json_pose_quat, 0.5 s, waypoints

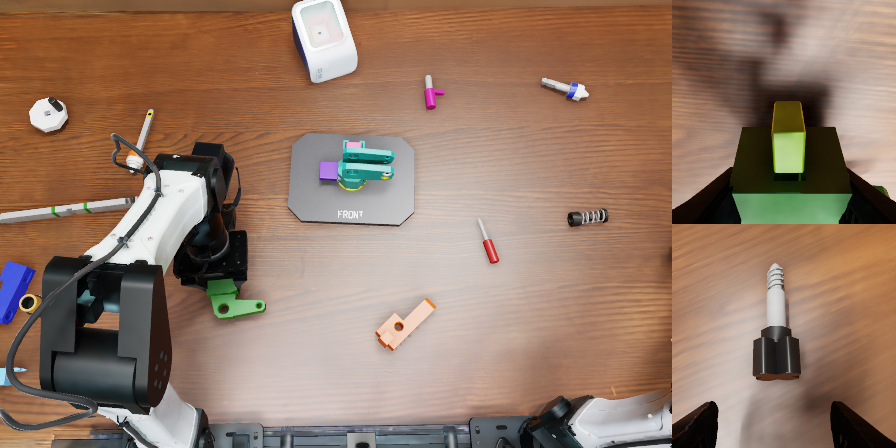R 297 -545 62, 54 -26 -80, -44 -90 0, 56. L 239 214 40, -31 0 -95, 6 -100 -2, 46. Camera 49 44 896, 31 -1 -95, -2 -100 0
{"right": {"position": [0.297, -0.545, 0.062], "rotation": [0.071, 0.924, -0.216, 0.308], "gripper": 0.056}, "left": {"position": [0.239, 0.214, 0.040], "rotation": [0.004, -0.987, -0.032, 0.155], "gripper": 0.046}}

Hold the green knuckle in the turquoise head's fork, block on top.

{"right": {"rotation": [0.070, 0.924, -0.216, 0.308], "gripper": 0.058}, "left": {"position": [0.309, 0.220, 0.100], "rotation": [0.090, -0.995, -0.019, -0.047], "gripper": 0.000}}
